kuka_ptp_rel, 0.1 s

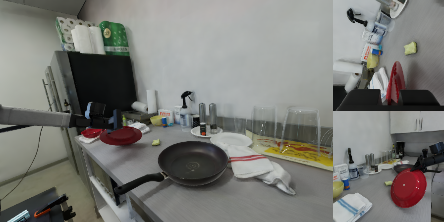R joints 5 101 79 -1 -3 68, 530 96 177, 91 13 -39, -31 -41 -86, 3. Camera 216 -648 406, 66 72 -21, 71 -69 -11

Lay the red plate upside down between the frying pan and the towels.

PTP_REL {A1 -0.95, A2 -0.12, A3 -2.84, A4 2.88, A5 -1.05, A6 -0.30}
GRIP(0.0)
